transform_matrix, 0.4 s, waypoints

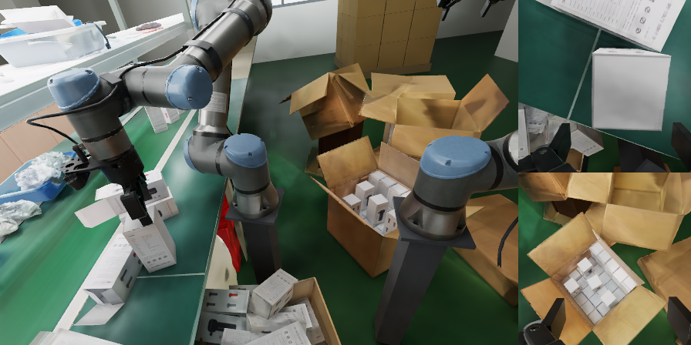R 376 -311 1176, 51 1 -86, 0 -100 -1, 88. L -239 426 922, 0 -1 -100, 81 59 -1, 87. Camera -566 5 1314, 76 29 -59, 26 -96 -13
right matrix: 0.862 -0.003 0.507 0.376 -0.007 -1.000 0.005 -0.311 0.507 -0.008 -0.862 1.176; gripper: 0.088
left matrix: -0.586 0.810 0.002 -0.239 0.810 0.586 -0.015 0.426 -0.013 -0.007 -1.000 0.922; gripper: 0.087

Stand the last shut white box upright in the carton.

left matrix: -0.562 0.827 -0.002 -0.237 0.827 0.562 -0.007 0.439 -0.005 -0.006 -1.000 0.922; gripper: 0.088
